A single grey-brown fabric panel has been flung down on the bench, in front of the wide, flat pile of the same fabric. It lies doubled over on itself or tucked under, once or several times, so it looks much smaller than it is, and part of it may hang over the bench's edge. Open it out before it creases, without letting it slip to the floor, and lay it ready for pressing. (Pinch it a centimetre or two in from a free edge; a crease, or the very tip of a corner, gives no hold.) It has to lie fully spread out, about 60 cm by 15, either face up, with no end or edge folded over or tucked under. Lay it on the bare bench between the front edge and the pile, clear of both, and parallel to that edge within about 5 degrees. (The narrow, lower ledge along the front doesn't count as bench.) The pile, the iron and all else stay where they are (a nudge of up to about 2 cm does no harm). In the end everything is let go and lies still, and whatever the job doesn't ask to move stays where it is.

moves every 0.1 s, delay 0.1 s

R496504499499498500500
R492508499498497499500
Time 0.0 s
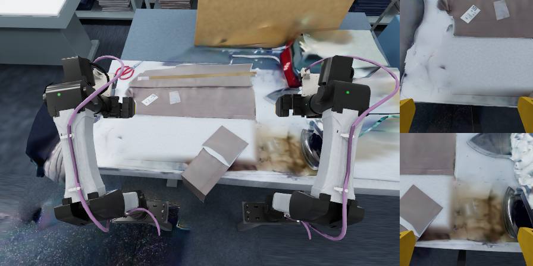C562 R578644349498587549600503499093 L434644354500587549600501498093

R481519497496492498492
R470527496494488496492
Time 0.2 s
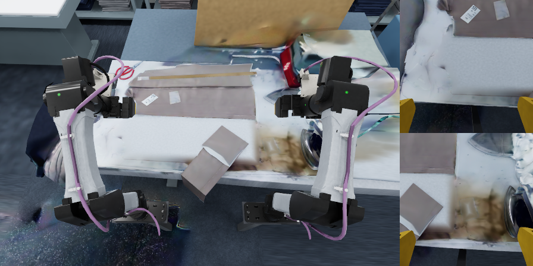C562 R575648349496589544600503504088 L434644354500587549600501498093

R461534494494485495487
R458535493494484494491
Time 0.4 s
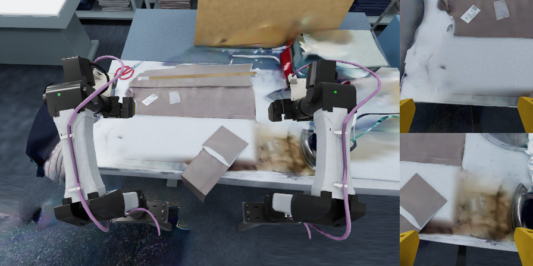C562 R570653348493592539599502512082 L434644354500587549600501498093

R458536493495484493487
R458537495495484493491
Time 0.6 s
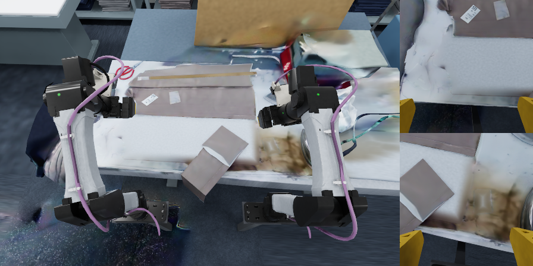C562 R562660347492594533597501523074 L434644354500587549600501498093

R458538496495484493487
R458540497494484493491
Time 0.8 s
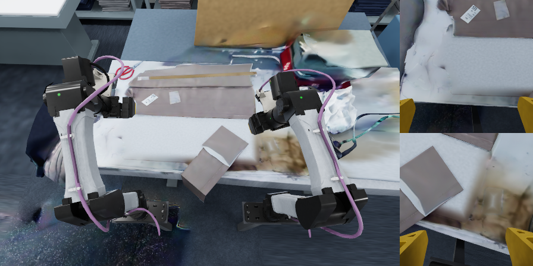C562 R554666345491595529594499533066 L434644354500587549600501498093

R457544498493484493487
R456547498492484493491
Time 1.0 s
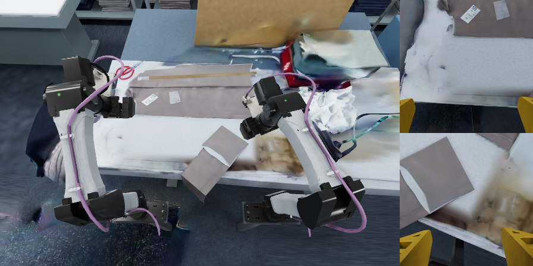C562 R545675345491597521589498546056 L434644354500587549600501498093

R456546497492484493487
R455545497492484493491
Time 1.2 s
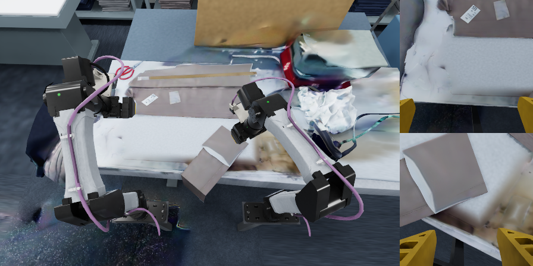C562 R539681344492598517585498553050 L434644354500587549600501498093

R455546497491484493487
R456547496491483493491
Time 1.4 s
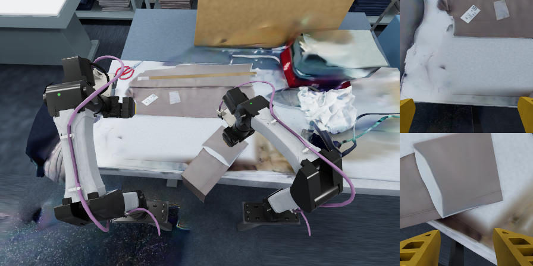C562 R531688344494599511579498561041 L434644354500587549600501498093

R460543495491484494489
R463537495493485495494
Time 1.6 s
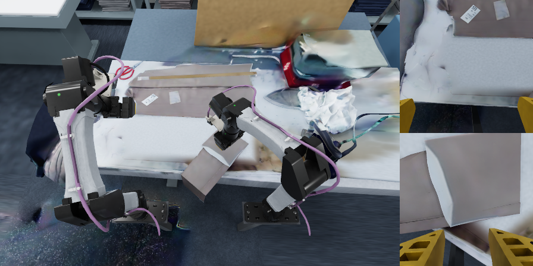C562 R524698343498600503573500568033 L434644354500587549600501498093

R471524498495488497495
R476513500497490499500
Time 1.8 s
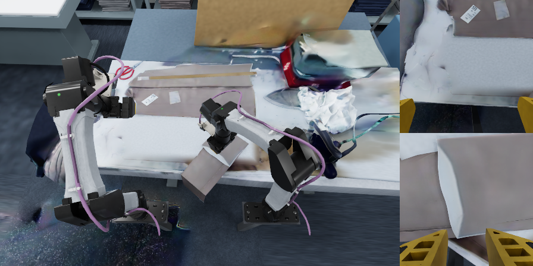C562 R520702343500600500569500572031 L434644354500587549600501498093

R485504501499494500500
R491500500499496500500
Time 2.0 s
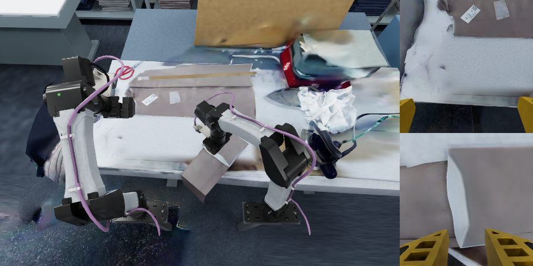C562 R518704344500600500568500574030 L434644354500587549600501498093

R495499499499497500500
R496499498498497500500
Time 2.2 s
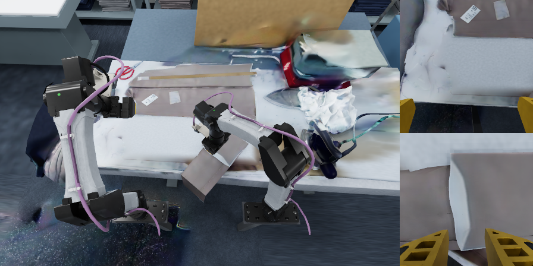C562 R517703344499600501567500574030 L434644354500587549600501498093

R496499498498497500500
R496499498498497500500
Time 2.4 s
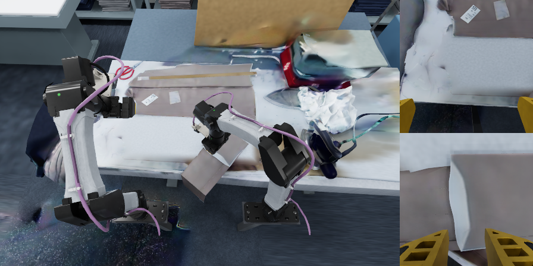C562 R517703344499600501567500574030 L434644354500587549600501498093

R498499497498498499500
R499499496
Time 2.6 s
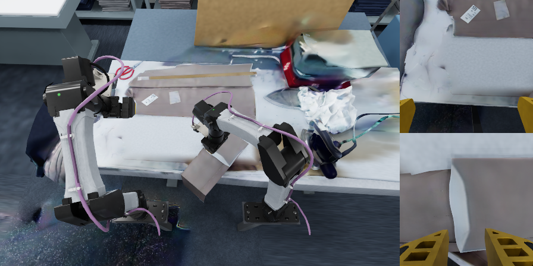C562 R516703345499600501566500575030 L434644354500587549600501498093

R501500495
R503500495
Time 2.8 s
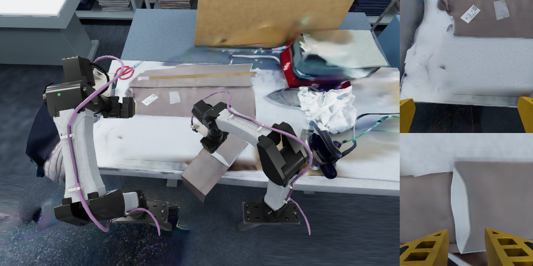C562 R516703345499600501566500575030 L434644354500587549600501498093

R503500495
R503500496
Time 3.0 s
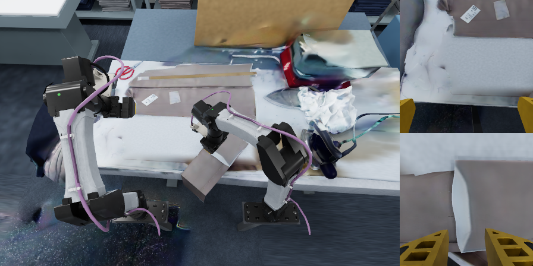C562 R516703344499600500566500576030 L434644354500587549600501498093

R502500498
hold
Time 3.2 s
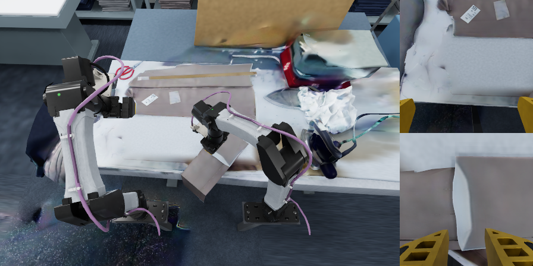C562 R516703344500600499566501576030 L434644354500587549600501498093

hold
hold
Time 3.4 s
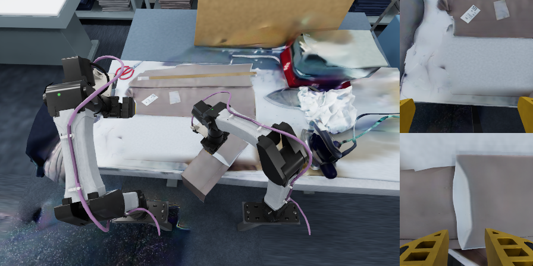C562 R516704343500600499565501576030 L434644354500587549600501498093

hold
R499506499
R498512499
R496525497
R495537496
R496540497
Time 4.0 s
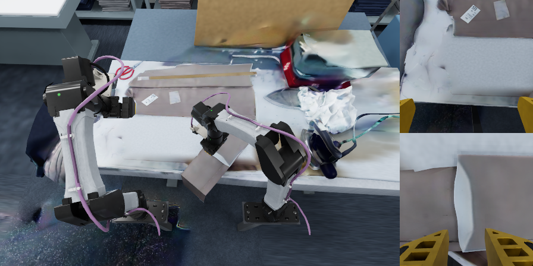C562 R516709342502600497564501577030 L434644354500587549600501498093

R495536501502501502500
R494526505504502503500
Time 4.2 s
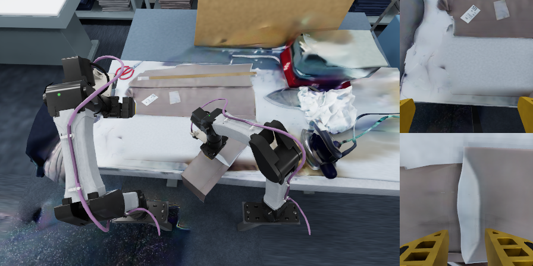C562 R516713341503600496564501577030 L434644354500587549600501498093

R494519506504502504500
R496513504503502503500
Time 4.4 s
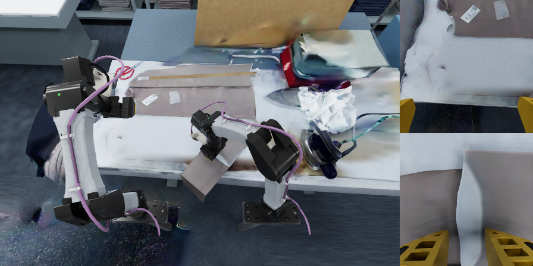C562 R516715341502600497564501577030 L434644354500587549600501498093

R497511503502502502500
R498511501502502502494
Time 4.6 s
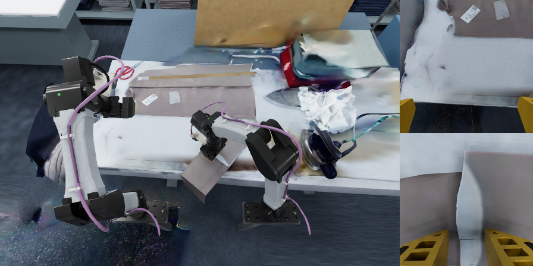C562 R516715342501600497564501577028 L434644354500587549600501498093

R498511501502502502494
R499511501502502501490
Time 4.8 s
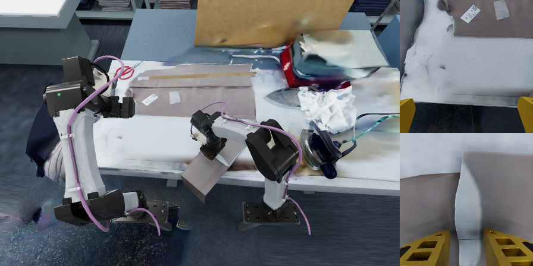C562 R516716342501600498564500577023 L434644354500587549600501498093

R499511500501502501493
R499511499500502501490
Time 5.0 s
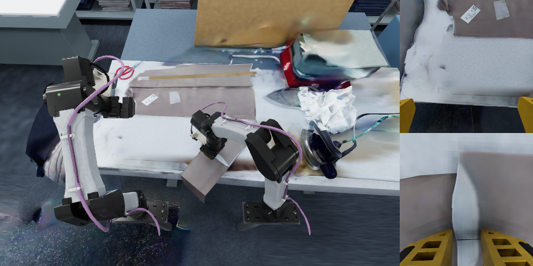C562 R516716342501600498564500577020 L434644354500587549600501498093

R499511500501502501492
R500512500501502501490
